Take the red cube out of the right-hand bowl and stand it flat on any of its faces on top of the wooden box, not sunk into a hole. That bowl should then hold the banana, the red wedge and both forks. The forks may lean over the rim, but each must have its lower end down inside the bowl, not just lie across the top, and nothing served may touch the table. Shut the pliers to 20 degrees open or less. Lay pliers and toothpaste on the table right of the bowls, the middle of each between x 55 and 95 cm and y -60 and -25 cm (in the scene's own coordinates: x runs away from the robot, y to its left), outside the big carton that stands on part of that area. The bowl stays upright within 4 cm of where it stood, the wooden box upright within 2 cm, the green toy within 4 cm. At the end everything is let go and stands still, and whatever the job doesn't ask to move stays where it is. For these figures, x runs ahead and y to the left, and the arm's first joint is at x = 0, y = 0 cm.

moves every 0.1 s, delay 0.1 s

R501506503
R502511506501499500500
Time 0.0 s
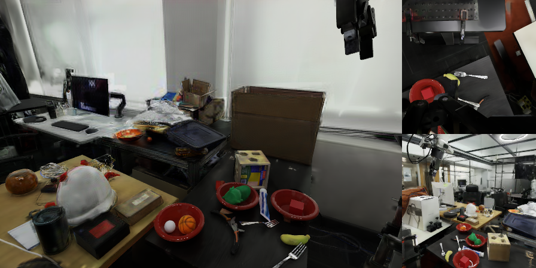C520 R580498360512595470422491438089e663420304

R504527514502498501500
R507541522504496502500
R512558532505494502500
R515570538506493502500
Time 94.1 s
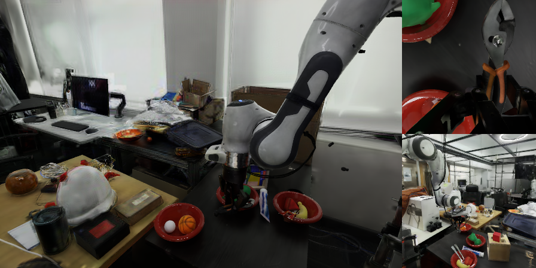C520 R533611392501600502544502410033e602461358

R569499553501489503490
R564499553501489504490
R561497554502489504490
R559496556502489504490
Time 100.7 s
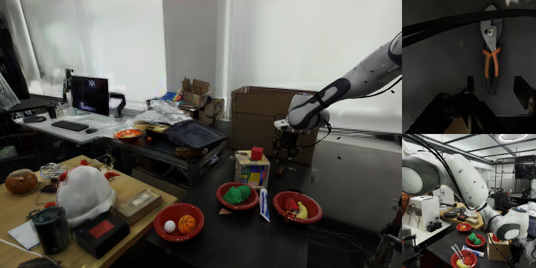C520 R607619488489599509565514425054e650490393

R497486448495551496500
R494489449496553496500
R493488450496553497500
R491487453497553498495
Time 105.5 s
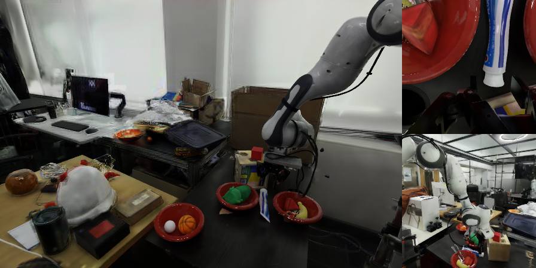C520 R575632442487599496404489524047e614478378

R490527502
R493519504
R495514505
R496509504
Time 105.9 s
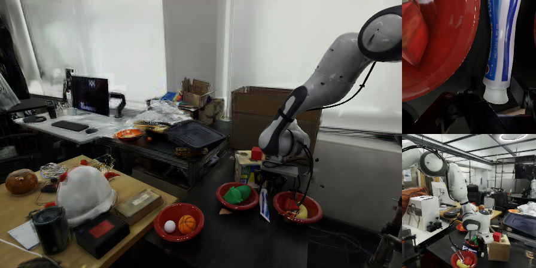C520 R573639442487599495404489524047e613485380

R497506504
R497503503
R498502502
R498502502501498500460
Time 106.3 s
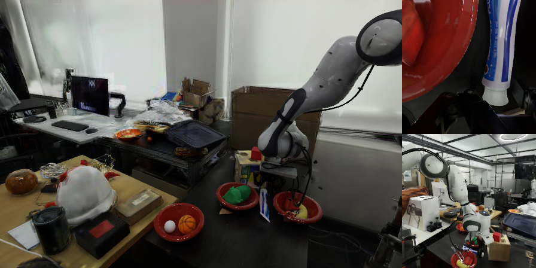C520 R572640443487599496404488524047e612486380

R499502501501498500460
R499502501501499500460
R499502500501499500466
R500502500501499500473
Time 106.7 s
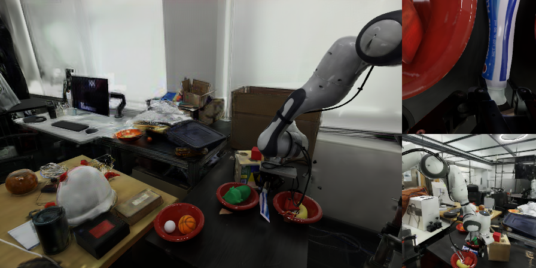C520 R572640443487599496403488523027e612487380

R500502500501499500473
R500502500501500500473
hold
hold
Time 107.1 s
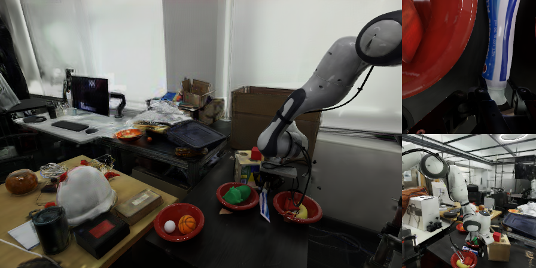C520 R572640443486599496403488522027e612487380

hold
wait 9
R503495498
R505489498500502500490
R508476497500504500490
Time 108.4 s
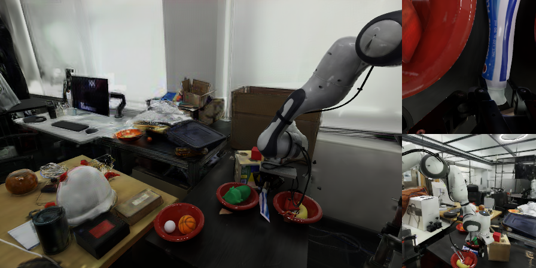C520 R572640443486599497403487522027e612486380

R511464495500506500490
R513447494499507499490
R515433493499508499490
R532437495498515499490
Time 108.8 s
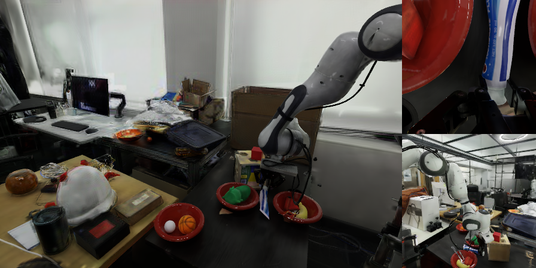C520 R573633445485599499404486526027e613481379

R548445495497521499490
R566462499496526499490
R577476504496529499490
R577485517497527499490
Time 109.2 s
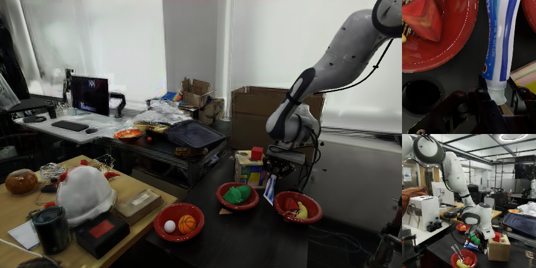C520 R587623448486599501412487545027e618472378

R571490527498524500490
R560493540499519500490
R550496548498516501490
R543501556498514501490
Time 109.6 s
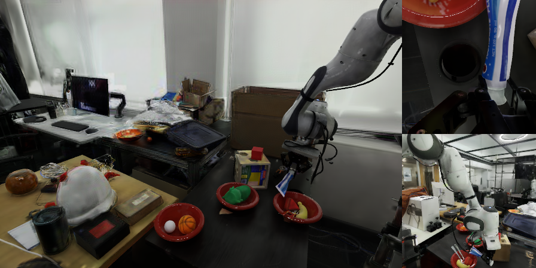C520 R609623459488599505422487561027e625472382

R539506560497513502490
R539511561497512501490
R539514561497512501490
R530524549497509501490
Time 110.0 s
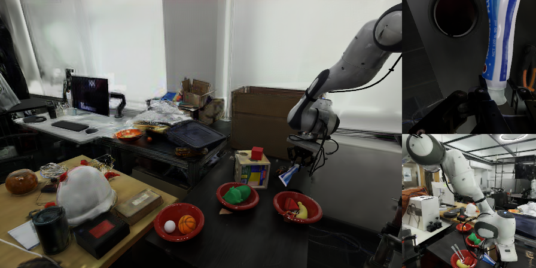C520 R621625476487599506430486570027e631481387

R522533537497507500490
R511536522497505500490
R505534512497503499490
R501526507497502499490
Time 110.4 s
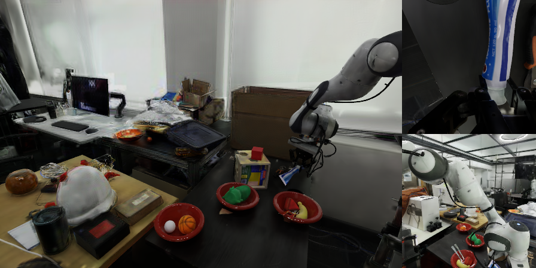C520 R626635484487599507433486573027e634493391

R501516506497502500490
R502505506497502500490
R503498505497502500490
R504497503497503500522
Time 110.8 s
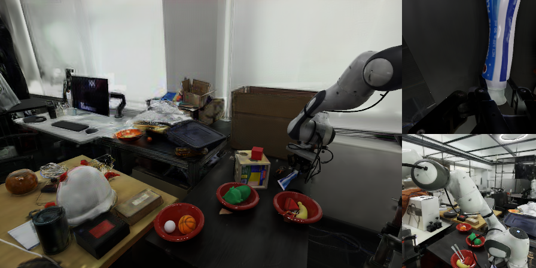C520 R625640485486599507432485572027e634500391

R505497501497503499522
R505497500497503499522
R505497500497502499514
R505496500497502500505
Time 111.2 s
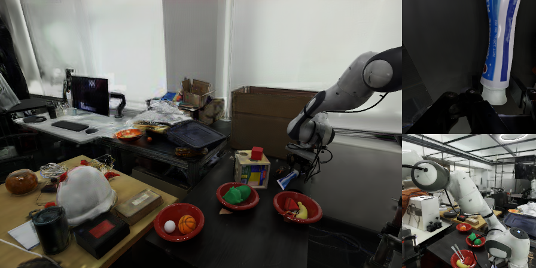C520 R625640485487599507433486573049e635501391

R504497500
R502498499
R500499499
R497499498
